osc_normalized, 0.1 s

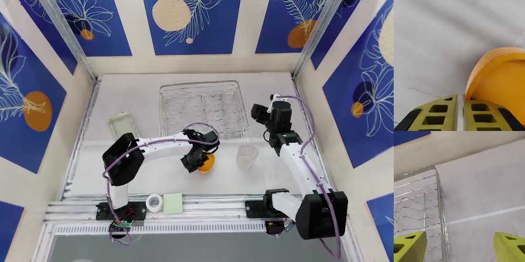R 364 -289 206, 88 1 -47, -12 -96 -25, 56. L 175 0 40, 1 -2 -100, 53 -85 2, 3. Camera -171 -14 944, 50 1 -86, -1 -100 -1

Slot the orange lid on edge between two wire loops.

[-0.024, 0.151, 0.058, -0.010, 0.067, 0.168, -0.18, 0.017, -0.025, 0.077, -0.087, -0.169, 0.025, 1.00]
